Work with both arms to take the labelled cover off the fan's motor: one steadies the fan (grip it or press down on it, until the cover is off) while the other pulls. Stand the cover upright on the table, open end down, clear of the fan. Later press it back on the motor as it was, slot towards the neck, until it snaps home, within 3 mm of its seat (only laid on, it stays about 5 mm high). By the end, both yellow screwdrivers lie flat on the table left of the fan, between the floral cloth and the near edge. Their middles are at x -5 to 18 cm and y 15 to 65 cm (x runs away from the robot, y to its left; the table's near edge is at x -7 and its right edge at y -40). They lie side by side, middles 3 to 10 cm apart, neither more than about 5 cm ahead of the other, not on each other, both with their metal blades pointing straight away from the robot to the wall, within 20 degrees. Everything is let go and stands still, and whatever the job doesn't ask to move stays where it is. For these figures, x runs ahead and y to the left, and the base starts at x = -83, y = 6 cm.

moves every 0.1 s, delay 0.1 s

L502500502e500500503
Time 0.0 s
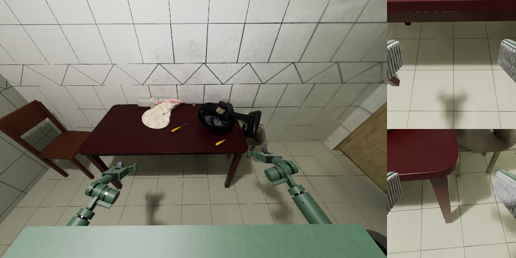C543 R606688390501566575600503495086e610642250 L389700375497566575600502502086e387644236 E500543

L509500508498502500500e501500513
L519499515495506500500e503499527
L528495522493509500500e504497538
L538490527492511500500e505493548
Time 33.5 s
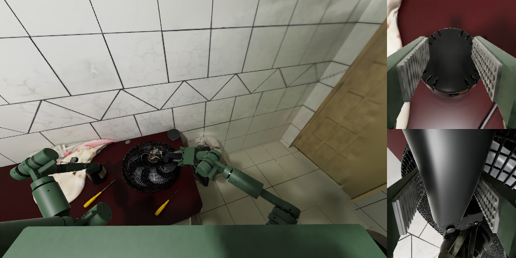C543 R464680375438564544491551414047e568622280 L335680358493581558599500513043e399634268 E500543

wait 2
L500500497498503502500e498499502
L500500490493510505500e493498505
L500499481489517508500e488495510
L499497475486521510500e486494512
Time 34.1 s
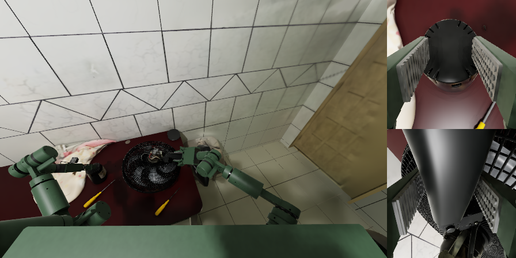C543 R464680375438564544491551414047e568622280 L336681353495586550600507497043e397633270 E500543

L498495473486521509500e485493512
L497494475488518506500e487494511
L498495484493511504500e492495507
L499497496498504502500e498498502
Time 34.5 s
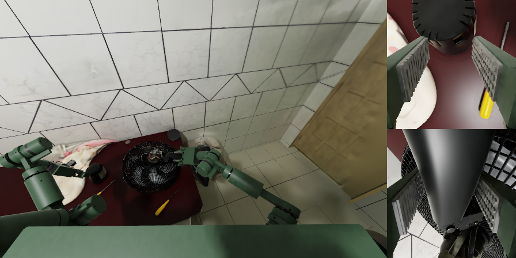C543 R464680375438564544491551414047e568622280 L335679343497594535594514469043e392631274 E500543

hold
hold
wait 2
L508523475489506501500e502503495
L521559426470518502500e506509485
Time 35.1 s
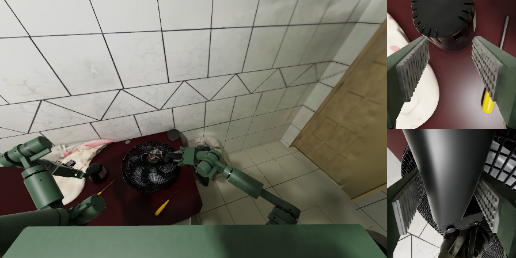C543 R464680375438564544491551414047e568622280 L337683338498596528592513464043e392632273 E500543

L522558417468520501500e507510483
L510525460485509500500e503504492
L502504494
hold
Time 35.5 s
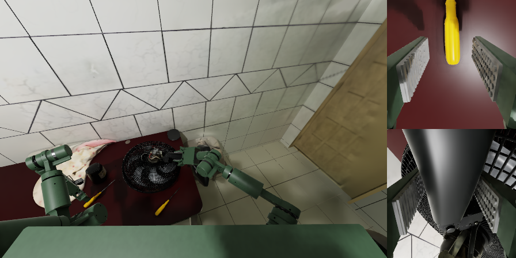C543 R464680375438564544491551414047e568622280 L343698317500600500584500446043e394634269 E500543

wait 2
L501505501500499500500
L502511502500498500500
L502513501500497500500
L502513501
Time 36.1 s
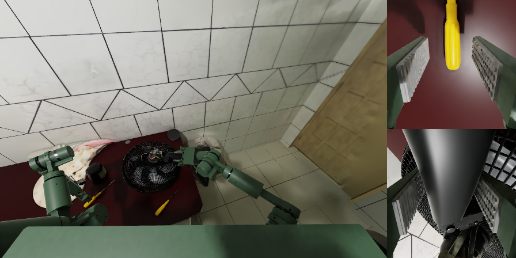C543 R464680375438564544491551414047e568622280 L343701318499600500586501449043e395635268 E500543

L502509500500499500500
L501509499
L500512500
L500512499
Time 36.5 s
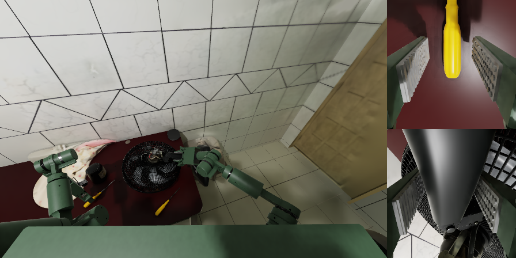C543 R464680375438564544491551414047e568622280 L343706319499600501586501449043e396635267 E500543

L500507499
L500506499
L500508500
L500506499
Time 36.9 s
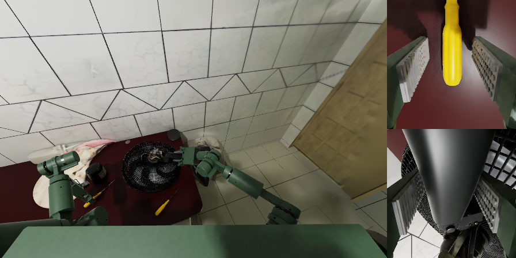C543 R464680375438564544491551414047e568622280 L343710319499600500586501449043e396636266 E500543

L500504499
L500505500
L500503500499499499460
L500500499499499500460
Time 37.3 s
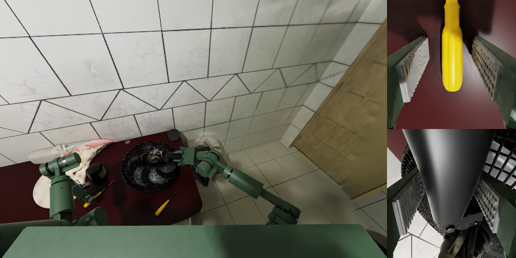C543 R464680375438564544491551414047e568622280 L343711318500600500587500450032e395636266 E500543

L500499500500500500469
L501500499500500500481
L500500500500500500482
L500501500500500500482
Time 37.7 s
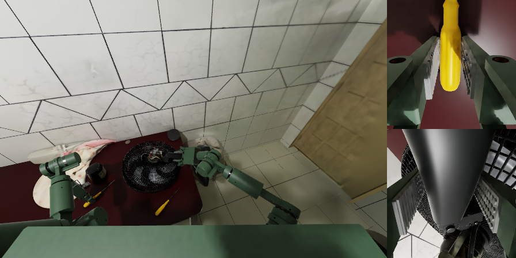C543 R464680375438564544491551414047e568622280 L344711318500600500587500450020e395636266 E500543

L500495500
L500490499
L500487501
L500486501
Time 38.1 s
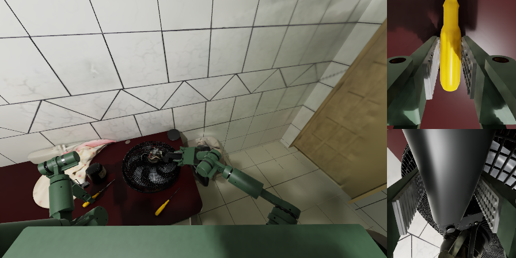C543 R464680375438564544491551414047e568622280 L344707318500600499587500450020e395635267 E500543

L500486501
L500493501
hold
hold
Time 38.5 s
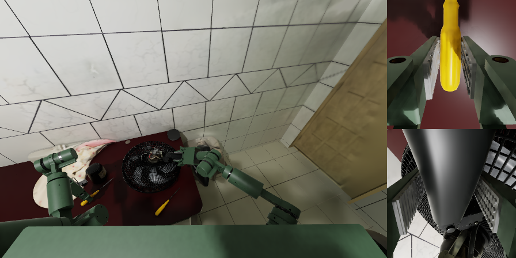C543 R464680375438564544491551414047e568622280 L344704318500600500587500450020e396635268 E500543

hold
L500500497500497500490e501500499
L499500488501488499490e505502495
L498501476501478499490e511503491
L498502466501471499490e515504487
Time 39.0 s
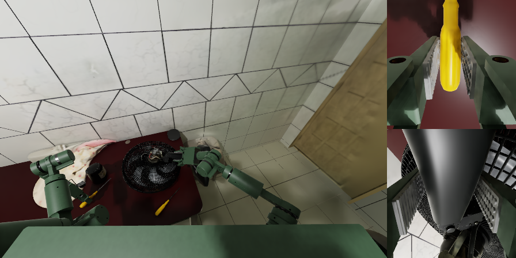C543 R464680375438564544491551414047e568622280 L343704311501600501596500474020e399636265 E500543

L498502459500466499490e517504485
L498501455499465500490e517503486
L499500457499469500490e516503486
L499499463499475500490e512502489
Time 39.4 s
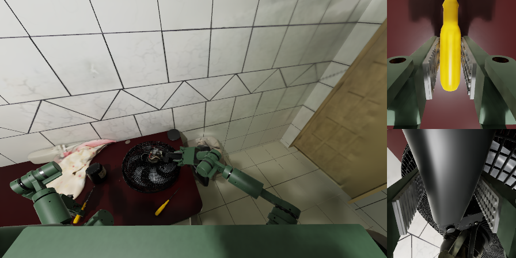C543 R464680375438564544491551414047e568622280 L342705294501600501598499519020e404637260 E500543

L499500477499485501490e508501493
L500500491499495501490e504500497
hold
hold
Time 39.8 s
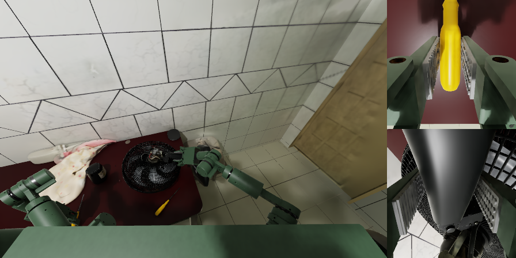C543 R464680375438564544491551414047e568622280 L342705288500600500595501532020e407637258 E500543

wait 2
L500506500
L500512500
L501508500
L501507500
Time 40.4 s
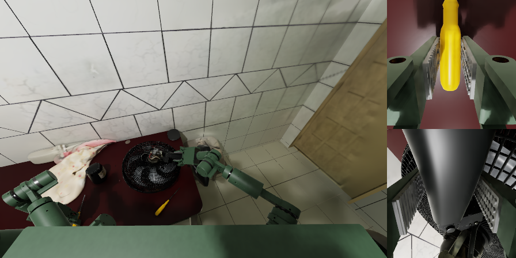C543 R464680375438564544491551414047e568622280 L342708289499600500595501531020e408638257 E500543

L500509500
L500507499
L500505499
L500503500500499499527
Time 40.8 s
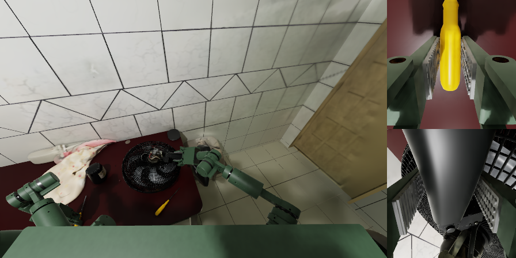C543 R464680375438564544491551414047e568622280 L342711289499600500595501531020e408638256 E500543

L500501500500499499527
L500499500500500500524
L500499500500500500507
hold
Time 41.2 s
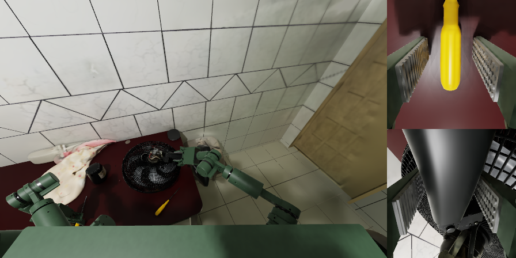C543 R464680375438564544491551414047e568622280 L342711288500600500595500532044e407638256 E500543

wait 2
L500494500
L500488500
L500486501
L500486501
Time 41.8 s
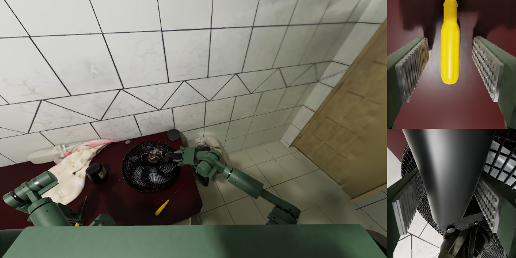C543 R464680375438564544491551414047e568622280 L342707288501600499595500532044e407638257 E500543

L499490500
L499490500
L500487500
L499486501
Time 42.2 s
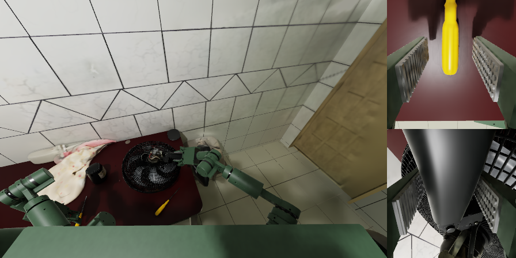C543 R464680375438564544491551414047e568622280 L342702288501600499595500532044e406637259 E500543

L499487501
L500493501
hold
hold
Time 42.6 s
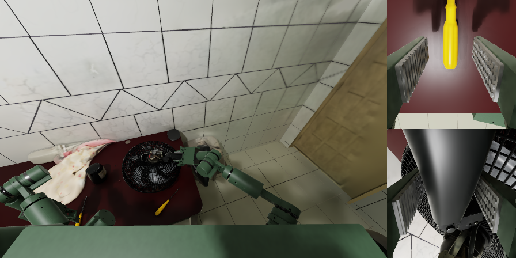C543 R464680375438564544491551414047e568622280 L342699288500600500595500532044e406637260 E500543

hold
L497500502501502502500e501501495
L492502508503507505500e500505486
L488505515506514507500e497509474
L491506523508521509500e495511462
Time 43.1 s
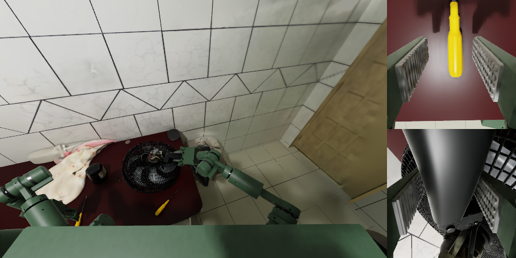C543 R464680375438564544491551414047e568622280 L338700295492599508598507516044e405640250 E500543

L502507530510526510500e495511451
L520508535512530507500e495509443
L543509534514532503500e494505439
L567508529515532499500e495499435
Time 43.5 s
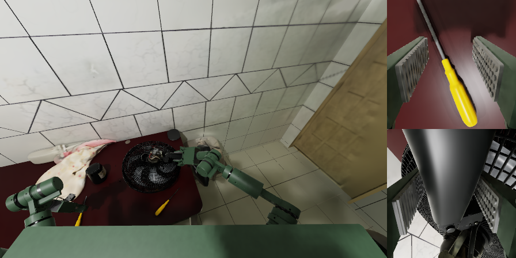C543 R464680375438564544491551414047e568622280 L347702310491595531596517478044e403642231 E500543

L589506518514530494500e495494435
L601500506514526489500e496489438
L603493494513522486500e497485443
L595487485511517485500e497483450
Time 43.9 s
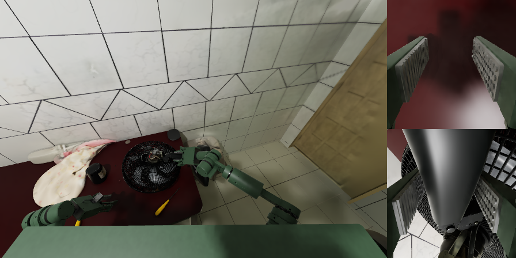C543 R464680375438564544491551414047e568622280 L391701316521584551582513444044e402639205 E500543

L580483482508512486500e498483460
L559483484506508489500e498486472
L533489490503504493500e499491484
L511497495e500497495
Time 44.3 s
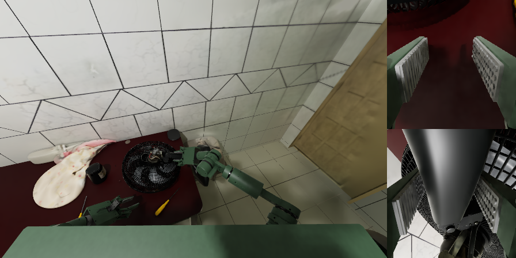C543 R464680375438564544491551414047e568622280 L417694311541573555576506435044e401633191 E500543

hold
hold
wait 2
L508502499501500499500e501498497
L527505497503500496500e509493490
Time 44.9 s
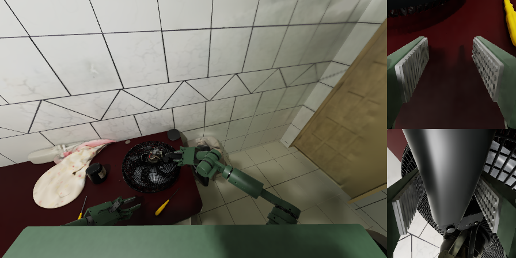C543 R464680375438564544491551414047e568622280 L419694311542572555576506435044e403631189 E500543

L547507494504500492500e519487483
L558506492505498490500e524483480
L557502492506496491500e525480479
L548499492504496493500e522482483
